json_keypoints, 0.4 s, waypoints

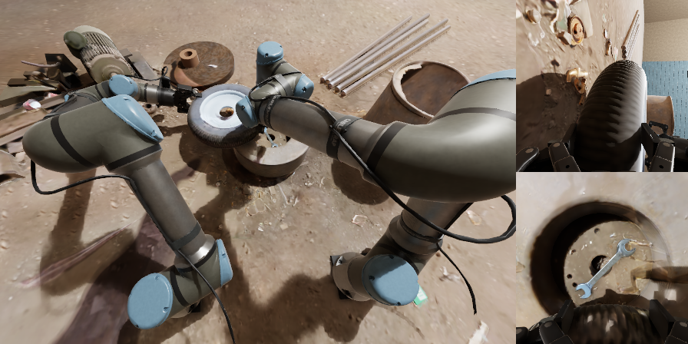R 591 -36 138, -1 1 -100, -91 42 1, 88. L 752 249 133, 8 -93 -35, 3 -35 94, 76. Camera 63 28 772, 44 -2 -90, -7 -100 -1
{"right": {"points": [591.7, -36.8, 258.4, 639.7, -59.0, 138.0, 542.2, -13.4, 138.9]}, "left": {"points": [743.1, 361.2, 174.7, 754.0, 232.5, 177.5, 750.8, 265.9, 87.8]}}

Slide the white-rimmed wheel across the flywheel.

{"right": {"points": [595.0, -28.7, 258.3, 642.9, -50.4, 137.8, 545.4, -4.9, 138.8]}, "left": {"points": [746.4, 369.7, 174.1, 757.5, 243.2, 171.3, 754.6, 272.2, 93.1]}}
